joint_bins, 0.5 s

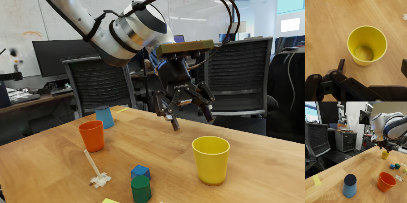R joints -1 37 -5 -95 -39 115 -53, 615 -195 111, -22 -60 -77, -94 34 1, 88. Camera 299 -441 291, 60 75 -27, 75 -65 -12

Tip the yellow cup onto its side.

128 128 128 128 127 127 129 254
